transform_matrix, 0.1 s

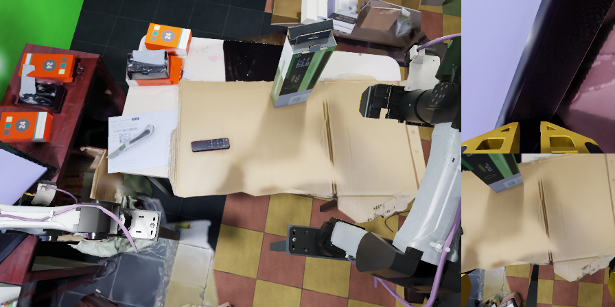R 274 -327 500, 44 1 -90, -2 -100 -2, 93. L 65 664 18, 56 67 -49, 6 -62 -78, 10. Camera -43 -13 1088, 29 2 -96, 10 -100 1
right matrix: 0.899 -0.017 0.439 0.274 -0.023 -1.000 0.009 -0.327 0.438 -0.018 -0.899 0.500; gripper: 0.093
left matrix: 0.829 0.059 0.556 0.065 -0.406 -0.621 0.671 0.664 0.385 -0.781 -0.491 0.018; gripper: 0.010

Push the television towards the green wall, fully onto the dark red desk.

right matrix: 0.898 -0.017 0.439 0.274 -0.023 -1.000 0.009 -0.327 0.438 -0.018 -0.899 0.500
left matrix: 0.842 0.037 0.538 0.072 -0.439 -0.532 0.724 0.688 0.313 -0.846 -0.431 0.041
